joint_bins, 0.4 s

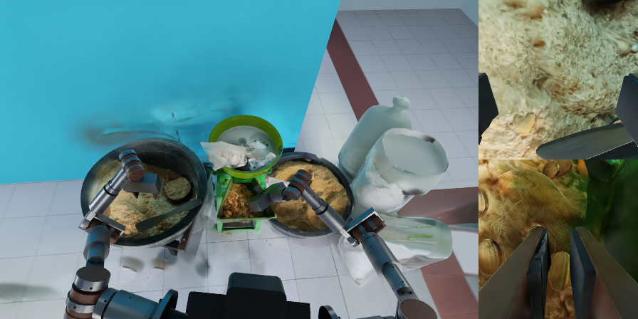R joints -34 83 50 -90 40 94 18, 494 -15 621, 34 39 -86, 70 -71 -5, 12. L joints -126 -59 110 -115 -54 131 -54, 461 452 622, 0 1 -100, 2 -100 -1, 72. Camera -90 40 1741, 57 3 -82, 9 -100 3

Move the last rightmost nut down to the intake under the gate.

134 132 128 120 119 139 150 26 128 128 128 128 128 128 128 255
